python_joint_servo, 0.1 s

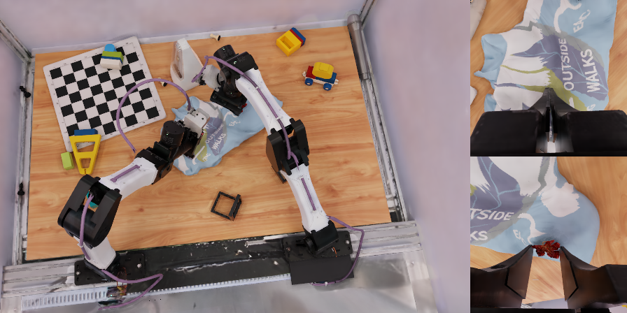R joints 23 144 140 -78 -8 -37, 448 -120 77, 7 17 -98, 87 -49 -2, 40. L joints -37 105 55 14 5 5, 364 15 58, 58 -55 -60, -70 -72 -1, 0. Camera -99 -48 1274, 30 -3 -95, -11 -99 0
right.servo_j([0.393, 2.516, 2.450, -1.362, -0.139, -0.647])
right.gripper.move(0.040)
left.servo_j([-0.647, 1.825, 0.958, 0.239, 0.092, 0.086])
left.gripper.move(0.000)

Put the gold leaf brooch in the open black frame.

right.servo_j([0.393, 2.500, 2.514, -1.412, -0.138, -0.648])
right.gripper.move(0.026)
